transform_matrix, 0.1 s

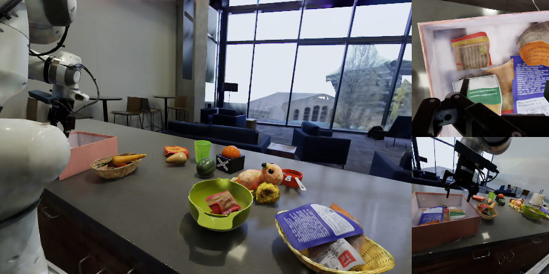R 386 481 161, -14 18 -97, 4 98 18, 88. Camera -127 -444 382, 89 39 -23, 41 -91 4
matrix: -0.990 0.035 -0.140 0.386 0.010 0.984 0.179 0.481 0.144 0.176 -0.974 0.161; gripper: 0.088

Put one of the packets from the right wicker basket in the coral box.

matrix: -0.987 0.047 -0.154 0.374 0.017 0.982 0.187 0.431 0.160 0.182 -0.970 0.165
